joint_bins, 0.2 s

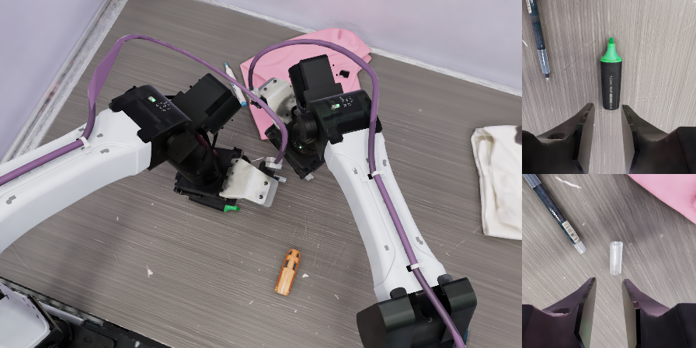R joints 35 145 142 -68 -8 -26, 427 10 63, 16 30 -94, 89 -46 1, 27. L joints -24 104 82 -58 18 63, 320 139 87, 2 -35 -94, -100 -3 -1, 26. Camera 148 -16 740, 32 12 -94, 34 -94 -1

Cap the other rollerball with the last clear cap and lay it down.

128 130 124 133 128 128 80 128 128 128 128 128 128 74
